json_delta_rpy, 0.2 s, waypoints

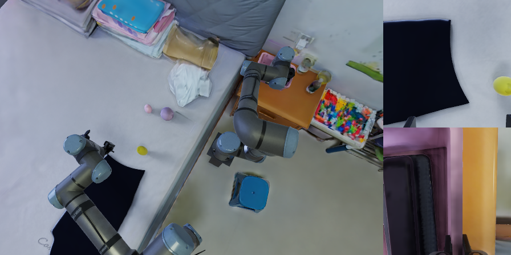R -38 -806 176, 0 -9 -100, 0 100 -9, 12. L 487 51 313, -4 1 -100, -12 -99 0, 87. Camera 46 -6 1445, 13 -24 -96, -88 -48 0

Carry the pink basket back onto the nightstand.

{"right": {"position": {"x": 0.2, "y": 0.0, "z": -21.9}, "rotation": {"roll": 0.0, "pitch": 0.0, "yaw": 0.1}, "grip": 0.00}, "left": {"position": {"x": -0.1, "y": 0.0, "z": 0.0}}}
